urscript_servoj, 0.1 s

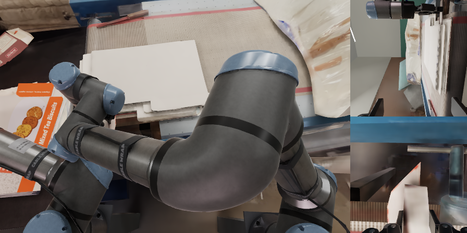R joints -22 -129 -81 -60 90 236, 382 306 29, 0 0 -100, -22 98 0, 36. L joints -19 -164 -21 -176 53 269, 471 760 158, 31 -95 0, -1 0 -100, 88. Camera 73 -6 760, 42 4 -90, 4 -100 -2
servoj([-0.3758, -2.2598, -1.4107, -1.0410, 1.5687, 4.1148]) # right
rq_move(149) # right
servoj([-0.3375, -2.8566, -0.3587, -3.0700, 0.9214, 4.7022]) # left
rq_move(0) # left

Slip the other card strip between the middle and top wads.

servoj([-0.3725, -2.2689, -1.3927, -1.0499, 1.5687, 4.1521]) # right
rq_move(254) # right
servoj([-0.3377, -2.8551, -0.3617, -3.0687, 0.9212, 4.7022]) # left
